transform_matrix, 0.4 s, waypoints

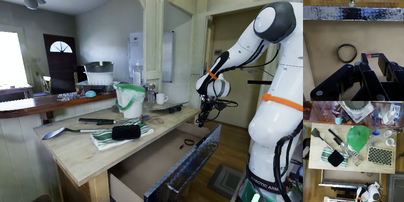R 368 -245 0, 14 9 -99, -7 99 8, 25. Camera -3 635 403, 66 -71 -26, -73 -68 0
matrix: -0.987 -0.069 0.144 0.368 -0.055 0.994 0.093 -0.245 -0.150 0.084 -0.985 0.000; gripper: 0.025

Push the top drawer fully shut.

matrix: -0.999 -0.041 0.015 0.236 -0.041 0.999 0.004 -0.242 -0.016 0.003 -1.000 -0.013; gripper: 0.026
